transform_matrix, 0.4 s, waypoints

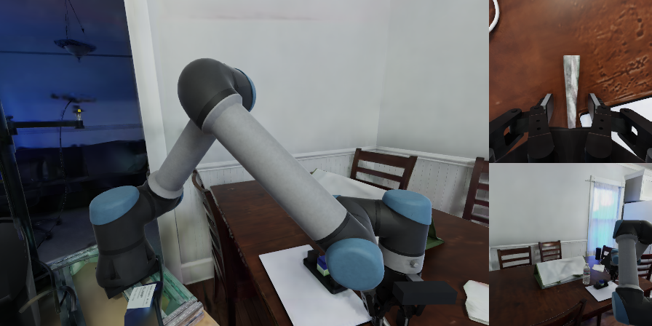R 352 -583 21, -1 0 -100, -67 74 0, 43. Camera -125 -614 485, 70 68 -22, 69 -73 -5
matrix: -0.741 -0.672 -0.007 0.352 -0.672 0.741 0.000 -0.583 0.005 0.005 -1.000 0.021; gripper: 0.043

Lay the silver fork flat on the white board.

matrix: -0.741 -0.671 -0.006 0.352 -0.671 0.741 -0.001 -0.584 0.005 0.003 -1.000 0.021; gripper: 0.003
